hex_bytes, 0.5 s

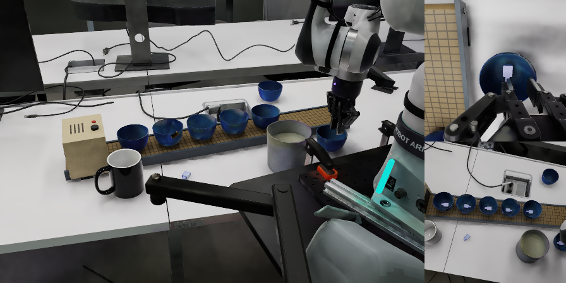R 350 589 989, -2 100 5, 29 6 -96, 25. Camera 667, 0 54 84, 100 0 0

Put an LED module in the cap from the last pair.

8068CB8FF8BF8017F5B4D
